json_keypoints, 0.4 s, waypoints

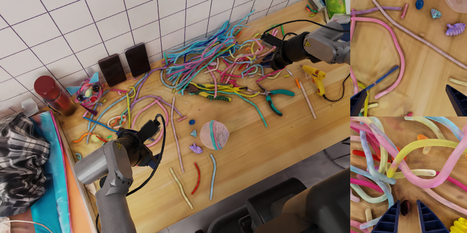R 522 -220 14, 36 25 -90, 60 -80 1, 21. L 388 349 123, 18 -44 -88, -93 -37 0, 101. Camera 161 357 1073, 28 -13 -95, -43 -90 0
{"right": {"points": [478.7, -251.0, 122.1, 509.3, -203.9, 14.1, 533.9, -237.0, 14.5]}, "left": {"points": [366.7, 401.7, 228.4, 331.7, 327.1, 122.3, 443.9, 371.6, 122.7]}}

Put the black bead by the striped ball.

{"right": {"points": [477.7, -250.0, 119.5, 514.1, -211.2, 11.5, 526.0, -227.2, 11.6]}, "left": {"points": [367.3, 401.4, 228.3, 331.6, 326.6, 122.2, 444.9, 371.5, 122.5]}}
